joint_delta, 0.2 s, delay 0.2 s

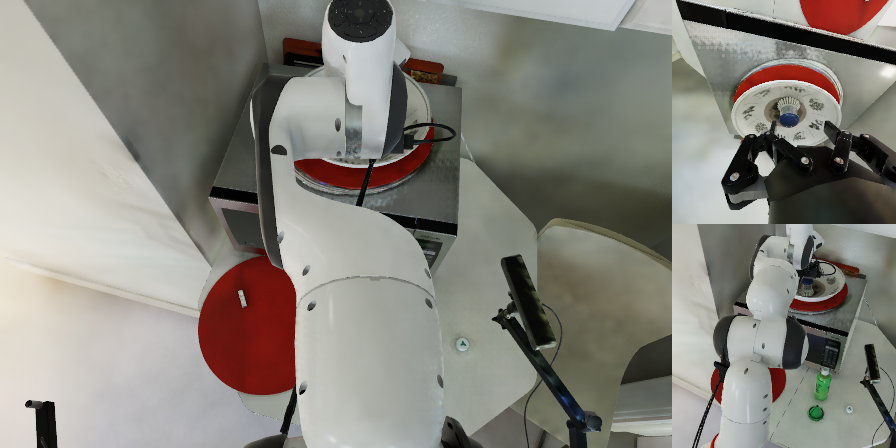R joints -7 24 -2 -77 -1 126 0, 780 -113 468, 41 -7 -91, 14 99 -1, 79. Camera 252 -11 1028, 49 -7 -87, -13 -99 0

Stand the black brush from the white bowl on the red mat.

R492606500633506478501501
